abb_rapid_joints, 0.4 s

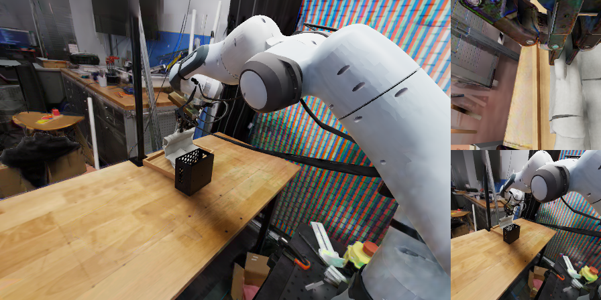R joints 4 53 -28 -68 44 132 41, 821 -176 151, 37 10 -92, -90 -19 -39, 10. Camera 138 374 498, 54 -72 -44, -76 -64 13
MoveAbsJ [3.9,53.4,-28.2,-68.4,44.4,132.3,40.9], vmax, fine, tool0;
g_MoveTo 9.5;

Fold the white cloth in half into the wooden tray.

MoveAbsJ [3.3,59.5,-28.7,-58.4,42.9,130.0,46.5], vmax, fine, tool0;
g_MoveTo 0.0;
